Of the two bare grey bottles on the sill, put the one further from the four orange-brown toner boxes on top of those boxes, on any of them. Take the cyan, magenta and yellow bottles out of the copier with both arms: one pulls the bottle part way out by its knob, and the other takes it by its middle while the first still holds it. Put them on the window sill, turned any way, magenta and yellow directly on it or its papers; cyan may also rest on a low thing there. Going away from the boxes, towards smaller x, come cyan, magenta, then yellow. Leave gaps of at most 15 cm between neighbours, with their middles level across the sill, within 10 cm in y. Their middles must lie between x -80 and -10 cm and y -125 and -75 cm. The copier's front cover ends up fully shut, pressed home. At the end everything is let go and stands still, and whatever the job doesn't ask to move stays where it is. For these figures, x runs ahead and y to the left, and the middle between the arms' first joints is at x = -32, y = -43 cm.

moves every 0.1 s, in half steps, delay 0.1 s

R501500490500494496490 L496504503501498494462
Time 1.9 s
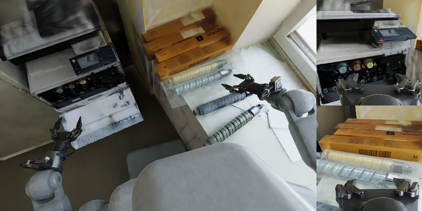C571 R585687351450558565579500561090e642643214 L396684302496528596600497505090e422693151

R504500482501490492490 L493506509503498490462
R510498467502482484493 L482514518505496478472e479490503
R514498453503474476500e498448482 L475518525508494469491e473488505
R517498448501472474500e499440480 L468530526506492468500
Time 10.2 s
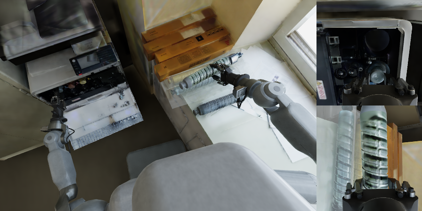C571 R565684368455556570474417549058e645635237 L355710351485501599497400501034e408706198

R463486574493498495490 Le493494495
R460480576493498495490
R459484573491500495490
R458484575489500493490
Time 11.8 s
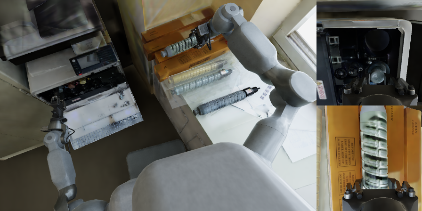C571 R545687411478589540460455580058e609628305 L355710351485501599497400501034e407706198

R479502522495500495490e459476525
R487496521497500496490
R488494515
R491500509
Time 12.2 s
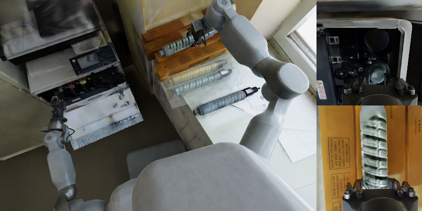C571 R542689414481591536459459581058e602625310 L355710351485501599497400501034e407706198

R494504503
R496510501
R496508501e498488500
R498506502e498488500
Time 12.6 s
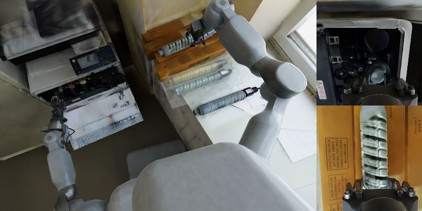C571 R542690415480591537459458581058e601625310 L355710351485501599497400501034e407706198

hold
hold
hold
R500502500500500500519 L501500490
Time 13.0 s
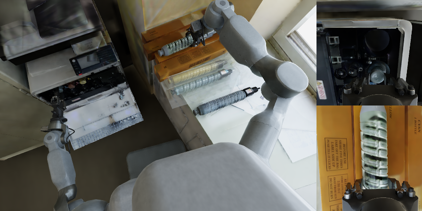C571 R542690415480591537459458581058e601624310 L355710351485501599497400501034e407706197

R500500498500500500519 L506500481
R503480490500500500516 L522500456
R506454483500500500505 L538504436
R509456489 L526500453
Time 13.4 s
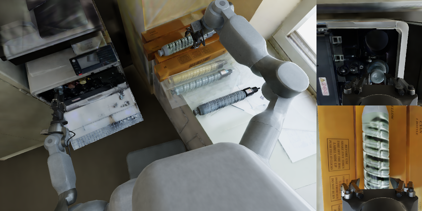C571 R542688413481591536458460581075e602623309 L358710344484501599497400501034e408705191

R498454482506498503500 L524498453
R488452466507494505500e536474472 L530498441
R483444462509492505500e538472469 L533498434
R475458461513490506500 L533498434
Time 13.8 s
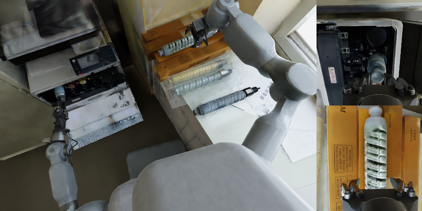C571 R540680407477589539456455578076e608620305 L363710333484502599497400501034e413704179

R455476456517486510500 L533498432e538492436
R450486451515484510500 L533498434e542492439
R450490451515482508500 L533498434
R445494453515482510500 L533498432
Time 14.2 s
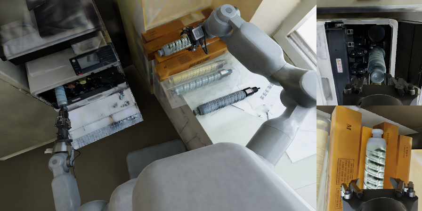C571 R530676399468583545451444567076e615621300 L369710320484502599497400501034e419702166

R445498453513482510500 L533498434
R447500453511482507500 L533498434
R443500453511482507500 L535498432
R443500455511482507500 L533496434
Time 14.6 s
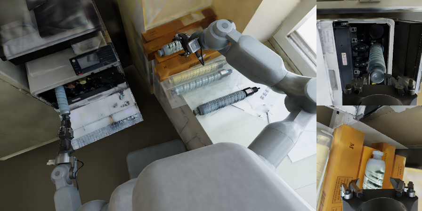C571 R518677391457577547446436555076e619623297 L375710307484502599497400501034e427697155

R443504455511482507500 L533496434
R443504455509482507500 L533496432
R443506455507482507500 L533496434
R443506459509482507500 L534496436
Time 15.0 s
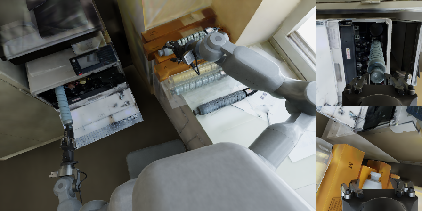C571 R506678382447571546443430543076e620625295 L381711293484502599497400501033e435690144

R441508456507480505500 L536496436
R443510455505480505500 L538496436
R439510458507482505500 L547494447502494500490
R437514456507482505500 L558494459500490500490
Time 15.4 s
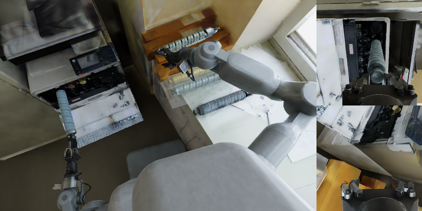C571 R495680375439566543441425531076e619627297 L388711281482502598498400501033e444683136

R437516454505480505500 L567492466502490500490e553454466
R439516454506480503500 L568492490502484500490e541466477
R437516456506480503500 L573494515500480498490
R435514454505480505500 L577490528502482496490
